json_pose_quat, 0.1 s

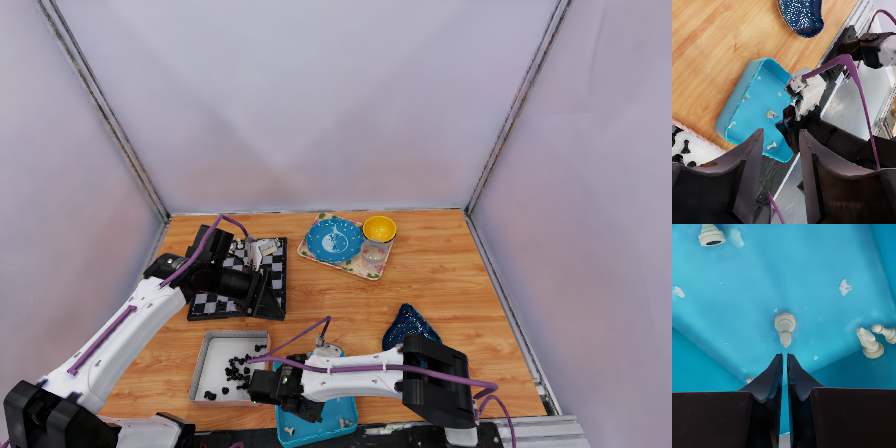R 74 26 40, 23 -12 -96, -42 -91 2, 4. L 222 91 240, 7 -80 -59, -58 -51 63, 32. Camera -108 -16 886, 67 -4 -74, -4 -100 1
{"right": {"position": [0.074, 0.026, 0.040], "rotation": [0.037, 0.969, -0.210, 0.128], "gripper": 0.004}, "left": {"position": [0.222, 0.091, 0.240], "rotation": [0.420, 0.854, -0.259, 0.168], "gripper": 0.032}}

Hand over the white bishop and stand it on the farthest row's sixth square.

{"right": {"position": [0.089, 0.019, 0.043], "rotation": [0.036, 0.968, -0.211, 0.128], "gripper": 0.005}, "left": {"rotation": [0.420, 0.854, -0.259, 0.167]}}
